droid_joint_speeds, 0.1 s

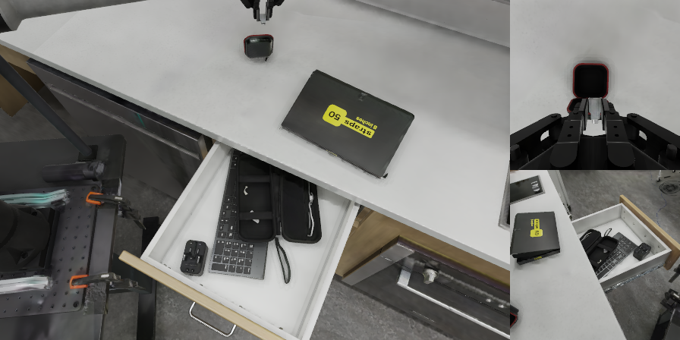R joints -157 -58 68 -102 -83 -69, 604 430 139, 0 14 -99, 100 3 0, 16. Camera 531 -243 653, 4 45 -89, 100 -8 0

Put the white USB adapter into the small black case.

[0.00, 0.01, -0.02, 0.02, -0.01, 0.00, 0.96]
